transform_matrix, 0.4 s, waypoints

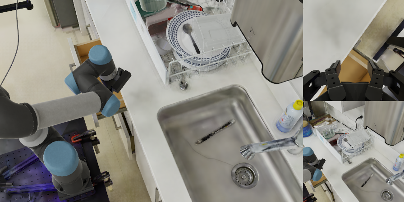R 282 260 56, 14 4 -99, -81 -57 -14, 52. Camera 132 -587 1419, 17 47 -86, 94 -34 0
matrix: 0.567 -0.811 0.144 0.282 -0.822 -0.568 0.039 0.260 0.050 -0.140 -0.989 0.056; gripper: 0.052

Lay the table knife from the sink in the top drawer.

matrix: 0.852 -0.523 0.022 0.393 -0.524 -0.852 0.003 0.137 0.018 -0.014 -1.000 0.065
